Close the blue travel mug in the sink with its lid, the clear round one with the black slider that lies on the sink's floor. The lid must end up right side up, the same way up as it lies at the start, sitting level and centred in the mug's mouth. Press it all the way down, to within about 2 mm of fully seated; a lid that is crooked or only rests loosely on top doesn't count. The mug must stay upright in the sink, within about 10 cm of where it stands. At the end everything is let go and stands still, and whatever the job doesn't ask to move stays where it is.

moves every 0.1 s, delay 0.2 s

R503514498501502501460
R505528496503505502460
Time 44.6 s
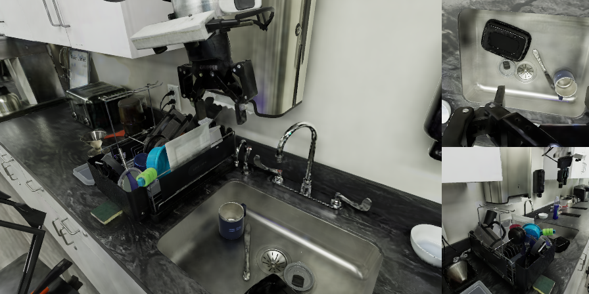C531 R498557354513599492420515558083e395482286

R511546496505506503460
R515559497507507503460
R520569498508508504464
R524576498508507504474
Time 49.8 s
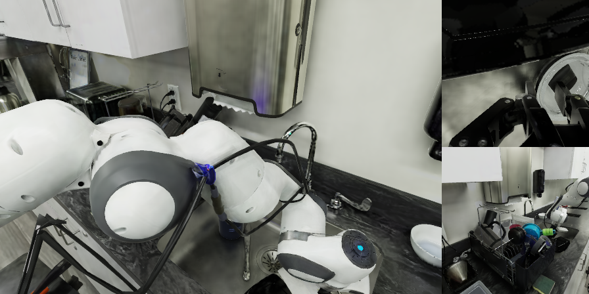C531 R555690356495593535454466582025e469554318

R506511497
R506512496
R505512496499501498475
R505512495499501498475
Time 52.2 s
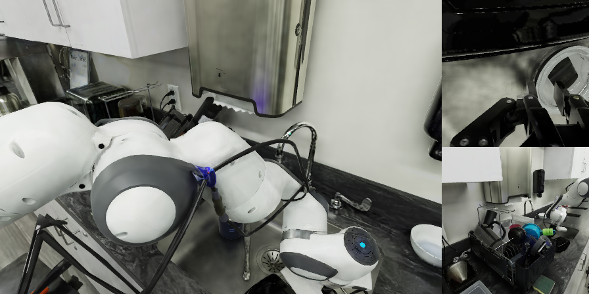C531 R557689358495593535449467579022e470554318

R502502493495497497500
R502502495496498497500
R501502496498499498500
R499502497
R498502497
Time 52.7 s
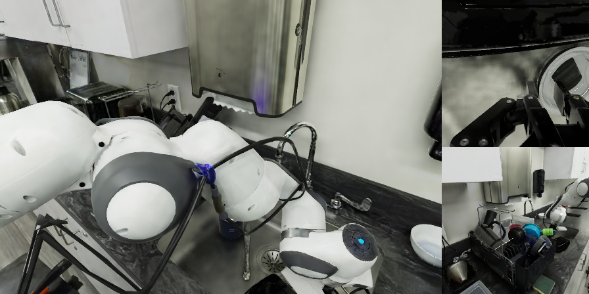C531 R558689357496594533446471579022e469554319

R498501498
hold
hold
hold
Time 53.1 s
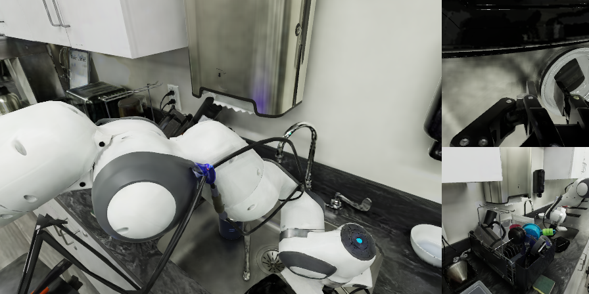C531 R558690356497595532446472579022e469554319

hold
hold
hold
hold
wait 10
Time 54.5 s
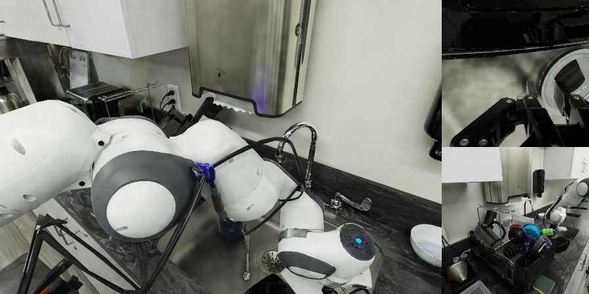C531 R558690356497595532446472579022e469554319

R499500500500500501477
R499500500500500501477
R500500499500500500480
R501502497499500500488
R501503499499500500491
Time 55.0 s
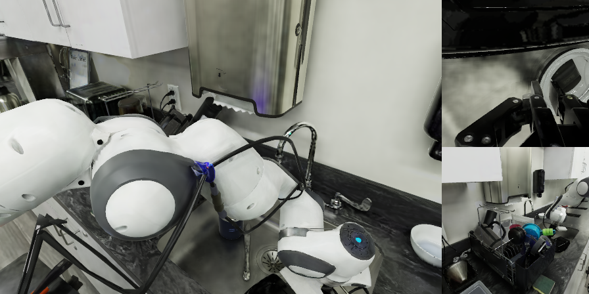C531 R557689356497595532446471579009e469553319

R501502500499500500491
R501502500499500500491
R501502500
R501502500
R501502500
R501502500
R501502500
R501502500
R501502500
R501502500
R501502500
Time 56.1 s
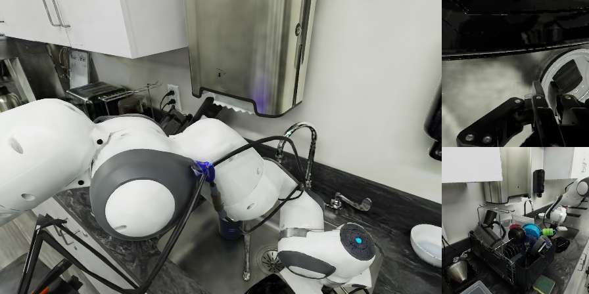C531 R557689356497595532446472579009e469552319

R501502500
R501502500
R501502500
R500494500
R499486501
R498471503
R497456505
R490435513
R482418520
R467413530501502503491
R454415536500502504491
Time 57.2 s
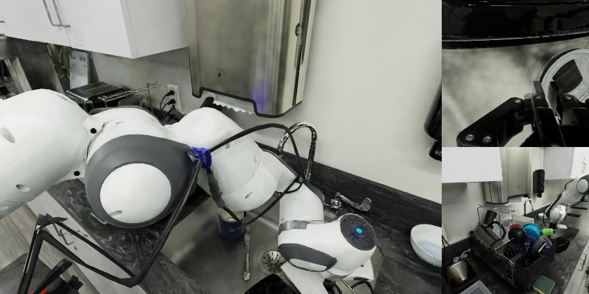C531 R558683357498595531445474579009e467548320

R441427541499504506491
R433438543498505507491
R428450545498507508491
R427458545497508508491
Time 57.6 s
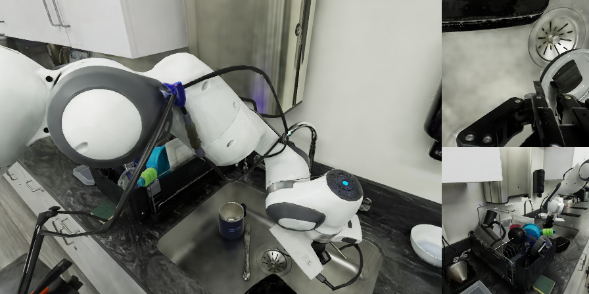C531 R547662370497595530448473581009e459530325

R428465545497509508491
R431470546496509508491
R438475542496509507491
R444479538496509507491
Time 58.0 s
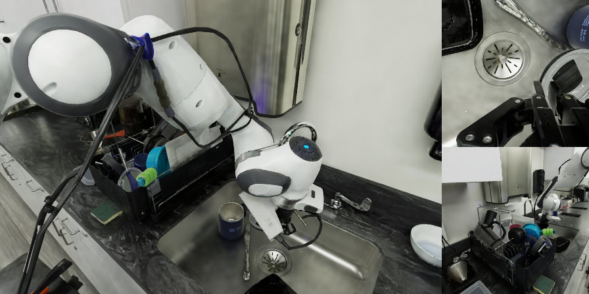C531 R527655386490596527456472585009e449520332

R454484531497508506491
R461486526498507506491
R470489520499506504491
R476490516499504503491
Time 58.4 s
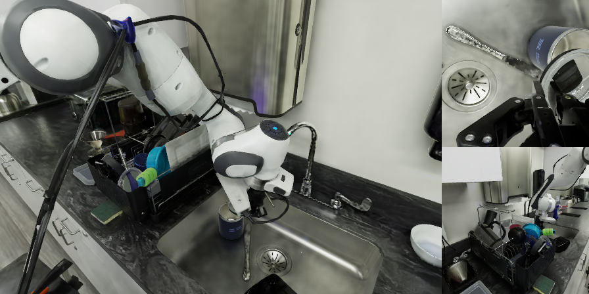C531 R513654397486596523463473589009e443517337

R482491512500503502491
R486493510
R491492507
R494491506
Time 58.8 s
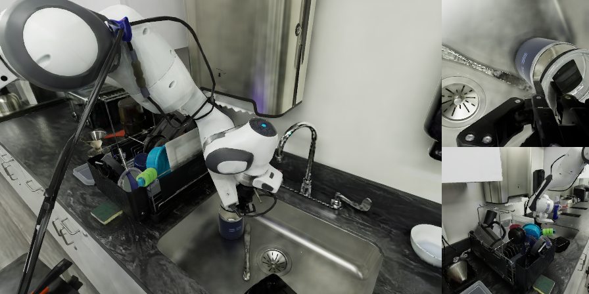C531 R507655400485596522466474590009e441517339

R496490506
R497489507
R497489506
R498490505
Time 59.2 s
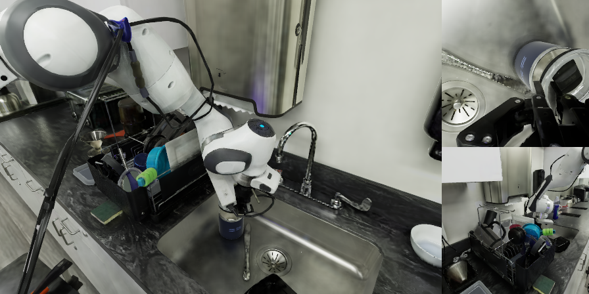C531 R506656400484596522467474591009e440516339

R498492502
R498495500
R499499498
R500501498
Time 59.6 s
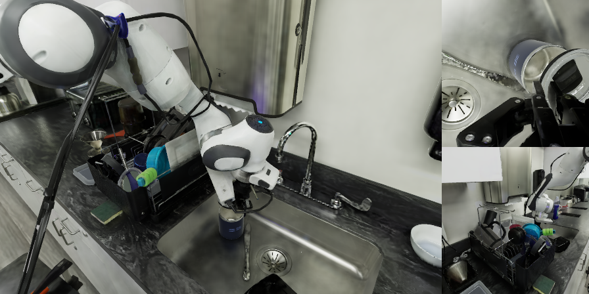C531 R506653402485596523467473591009e440515338

R501502498
hold
hold
hold
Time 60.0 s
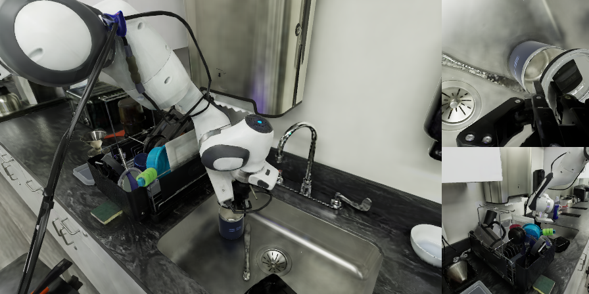C531 R506653402485596523468473591009e439515338

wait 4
R502507500500500501491
R503514500501500502491
R502521500
R503526501
R504527503
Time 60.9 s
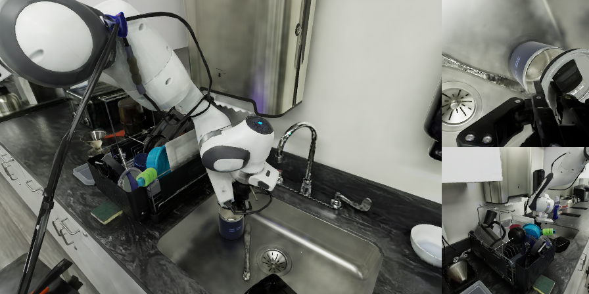C531 R505654401484596523469473591009e440516338

R505525506
R506521508
R506518509
R508515510
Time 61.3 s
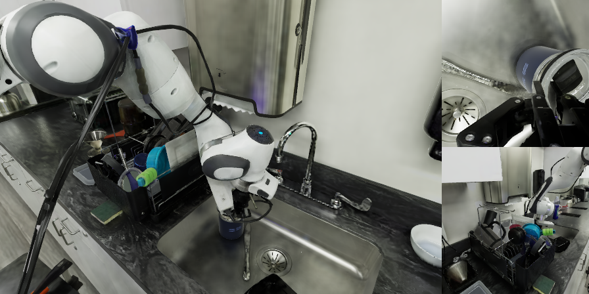C531 R505661400483596522469473591009e442518338

R509513511
R510511512
R511510513
R509510512503500499491
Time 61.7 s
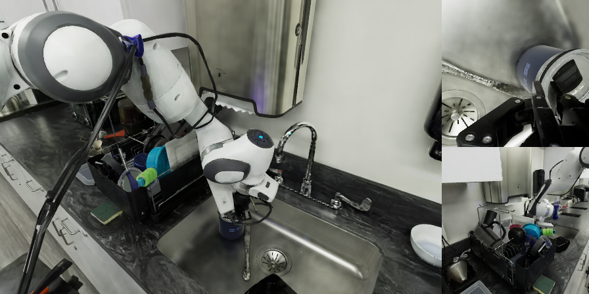C531 R506663401483596522468474591009e443521339

R508511511503500498491
R506511509505500495491
R504511508506500494491
R501511505507500492491
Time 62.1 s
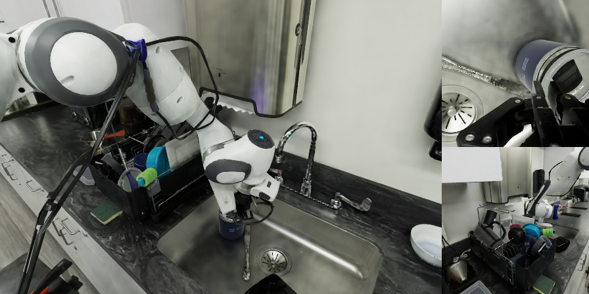C531 R508664403486596523467473591009e444522340

R498511501507500491491
R495511499507500491491
R493510496506500492491
R500500500500500500491
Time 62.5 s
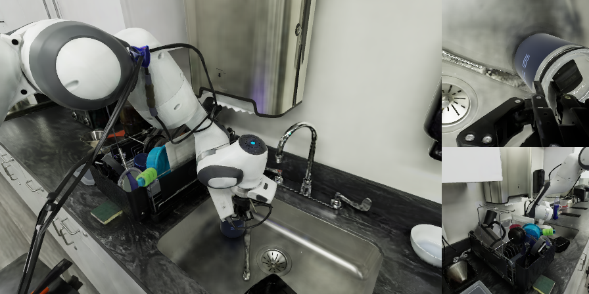C531 R509665404494596529465471589009e445522339

R500500500500500500491
hold
hold
hold
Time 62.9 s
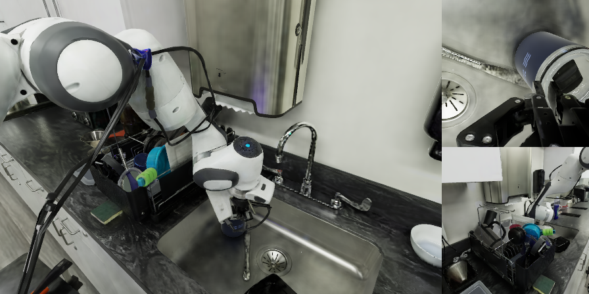C531 R509665405496595531464470588009e445522338

R499502500499500501491
R498503499501500500491
R497505499502500499491
R497507498503501498491
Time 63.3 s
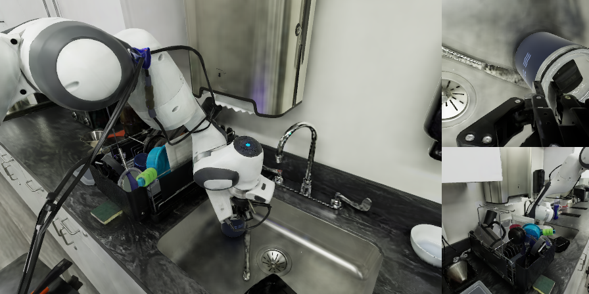C531 R509665405496595530463471588009e445522339

R496509498503501498491
R496510498503500497491
R496512497502500498491
R495513497
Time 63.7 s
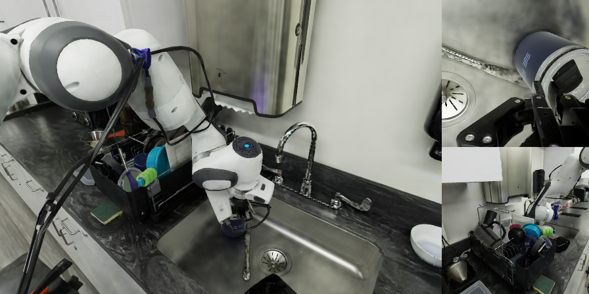C531 R509665405497595531464470588009e445522339

R494513497
R494513497
R494513497
R494513497
R494513497
R494513497
R494513497
R494513497
R497508498
R499502499
R499500499501500499514
R499498499501500499514
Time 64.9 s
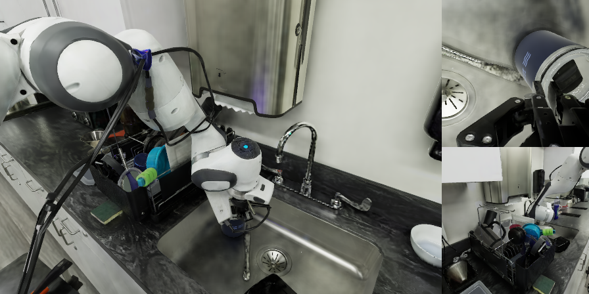C531 R509665405498595532463470588009e445522338

R499491500501500499514
R500484500501500499505
R497481504501500500500
R493480507500500502500
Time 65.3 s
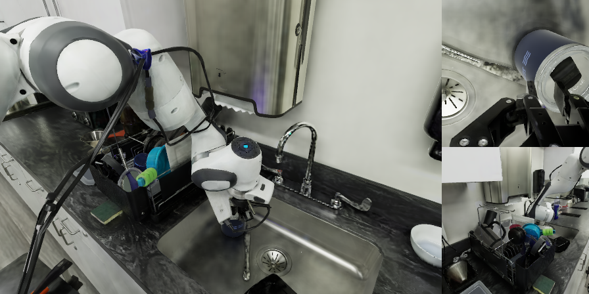C531 R510664405498595532463470588023e445521338

R486487514499501504477
R482493520498502506477
R482500525498502506481
R484505528498502506491
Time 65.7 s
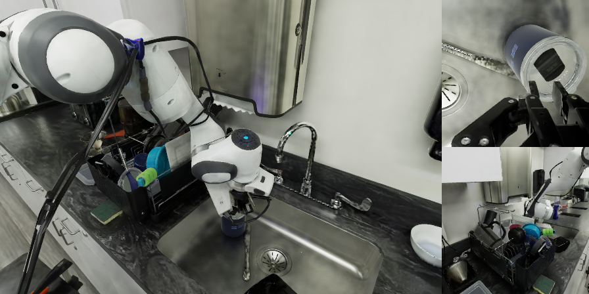C531 R508659409497594533464469588009e443519339

R491513519498501504500
R498520511498501503500
R502524503
R503524500
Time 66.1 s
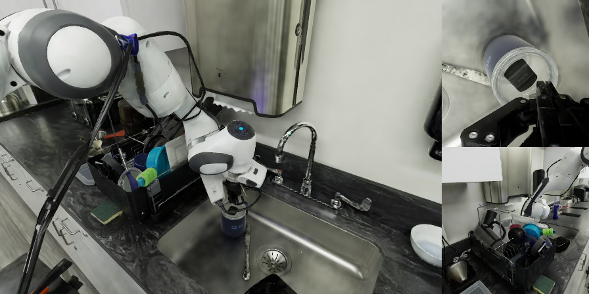C531 R503659416493595532466468589000e441520341

R503522500
R502520501
R502519501
R502519501
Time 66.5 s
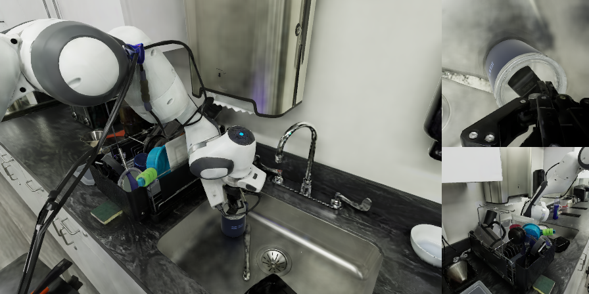C531 R503664415492595530467469589000e442523343

R501521500
R501524499
R499530498
R498535497
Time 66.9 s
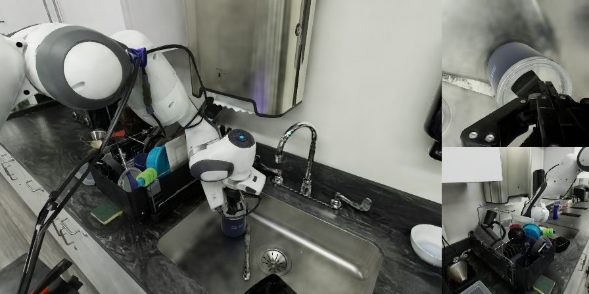C531 R502665415492595530467469589000e442524343

R498535496
R498535496
R498535495
R497535495
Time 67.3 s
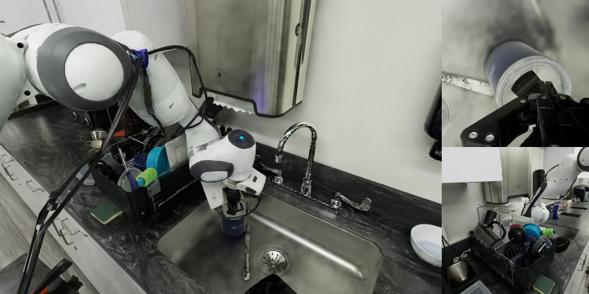C531 R502666415492595530467469589000e442524343

R497535495
R497535495
R497535495
R497535495
R499517498
R500498500
R499485500
R498473499
R494457494500500500540
R488445488500500501540
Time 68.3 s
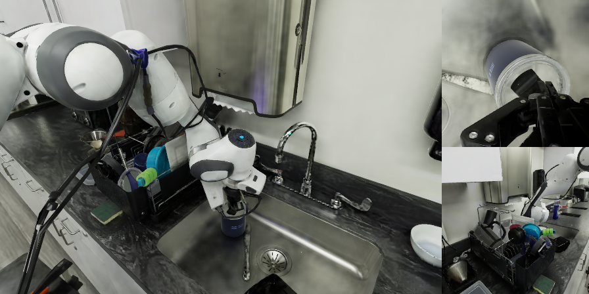C531 R503663416493595531467469589000e441522342

R482442482499500502540
R478443478499500502540
R478454478498500502540
R479466480498500502540
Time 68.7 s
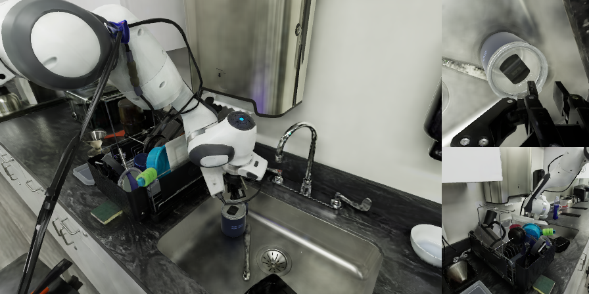C531 R503648415494595532467468589030e437514338

R483481484498500502540
R487492487499501502535
R490499490499501501526
R492501492499500501517
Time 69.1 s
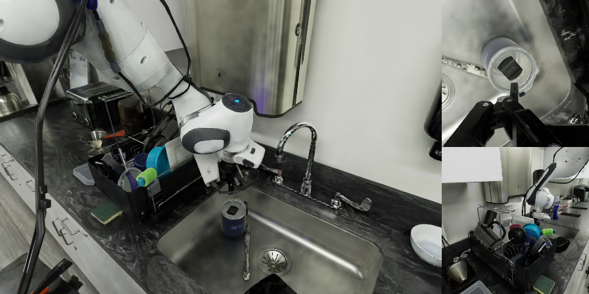C531 R500639412493595532467468589067e433506334

R494501495499500501508
R495500496
R496499497
R496498497
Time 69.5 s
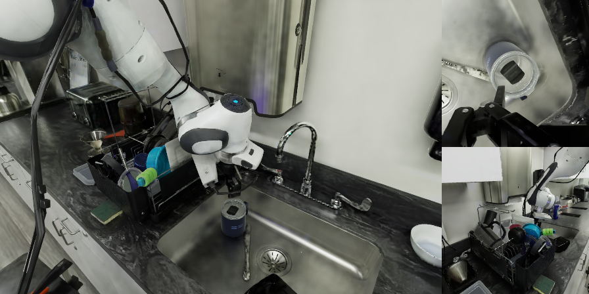C531 R499640410493595531467468589084e432505333

R497498498
R499499499
hold
hold
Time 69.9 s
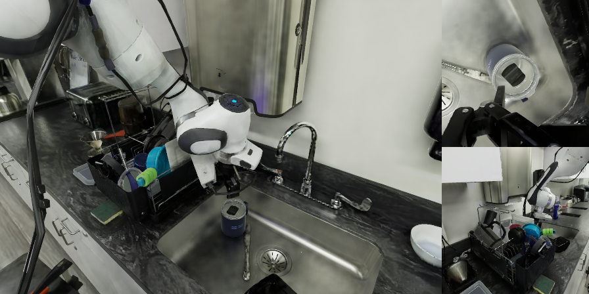C531 R498639410492595531467468589084e431505333

hold
hold
hold
hold
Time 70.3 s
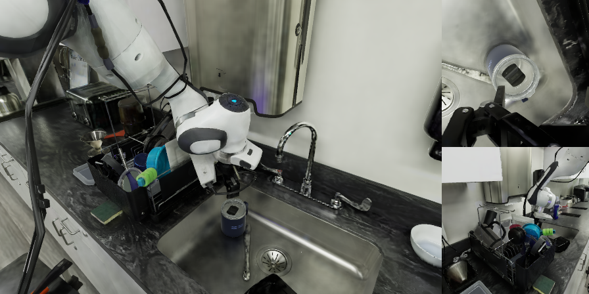C531 R498639410492595531467468589084e431505333

hold
hold
hold
hold
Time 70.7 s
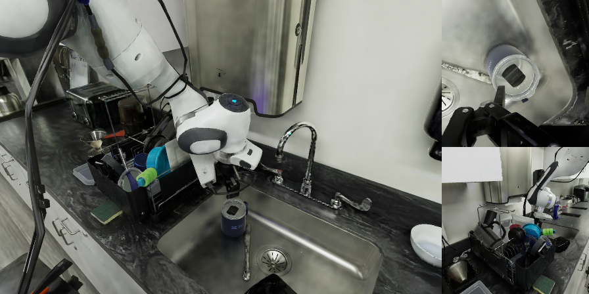C531 R498639410492595531467468589084e431505333

hold
hold
hold
hold
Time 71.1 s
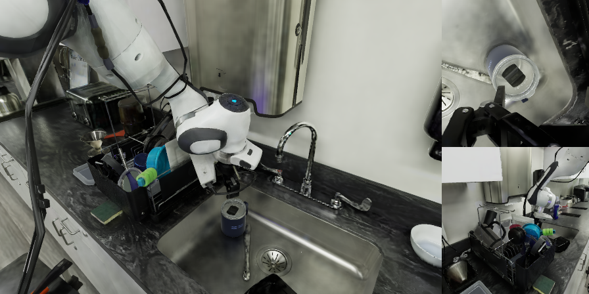C531 R498639410492595531467468589084e431505333

done
